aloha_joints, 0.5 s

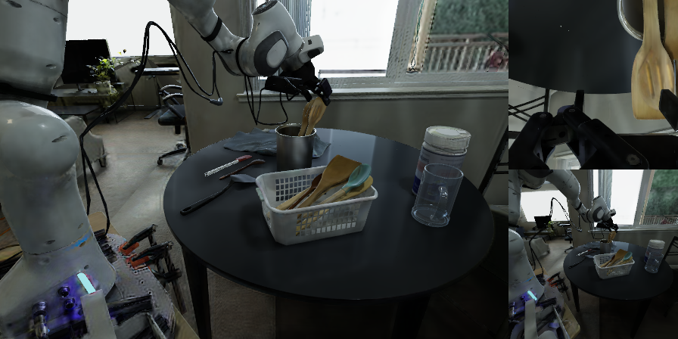R joints 12 22 -14 -110 4 171 4, 771 -27 270, 62 -8 -78, 10 99 -2, 74. Camera -1 -569 499, 59 67 -46, 74 -68 -3
[0.208, 0.379, -0.245, -1.923, 0.068, 2.977, 0.068, 0.84]

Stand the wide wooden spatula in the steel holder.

[0.073, 0.275, -0.192, -1.983, 0.136, 2.654, -0.112, 0.66]
